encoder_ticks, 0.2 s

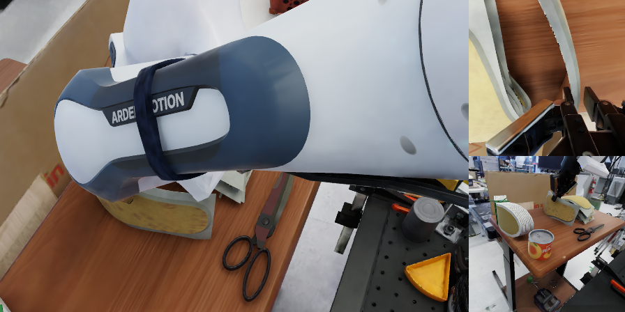R joints 56 37 -51 -119 63 147 -36, 632 70 91, 28 11 -95, 3 99 12, 20. Camera 363 353 670, 23 -54 -81, -92 -40 0
2689,2469,1464,694,2765,3721,1636,20

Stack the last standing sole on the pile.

2685,2463,1466,692,2769,3717,1630,0
